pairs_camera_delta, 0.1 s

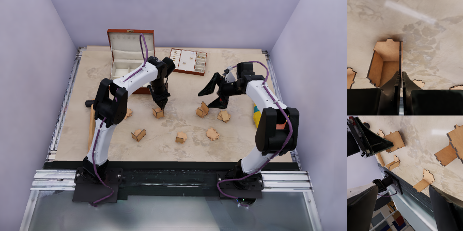R 142 -73 954, -75 7 66, 58 55 60, 80. L -57 -45 1035, 0 48 88, 94 -30 17, 3. Camera 960, 2 -47 -88

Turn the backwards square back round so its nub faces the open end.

R: position x=+0 y=+0 z=+0 grip=-1 | L: position x=-1 y=+3 z=+12 rotation rx=-1.4 ry=-0.4 rz=+0.2 grip=-3
